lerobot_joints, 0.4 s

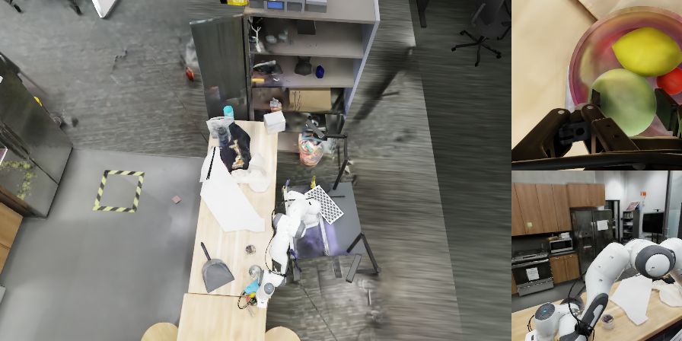R joints 57 39 -1 -102 -25 150 -46, 402 569 48, 27 4 -96, -81 -54 -24, 53. Camera 425 956 2787, -5 -46 -89, -99 11 -1
{"j1.pos": 57.3, "j2.pos": 39.2, "j3.pos": -1.0, "j4.pos": -102.3, "j5.pos": -24.5, "j6.pos": 150.0, "j7.pos": -46.3, "grip.pos": 60}

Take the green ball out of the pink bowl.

{"j1.pos": 57.3, "j2.pos": 37.6, "j3.pos": -0.8, "j4.pos": -103.2, "j5.pos": -24.4, "j6.pos": 149.2, "j7.pos": -46.4, "grip.pos": 15}
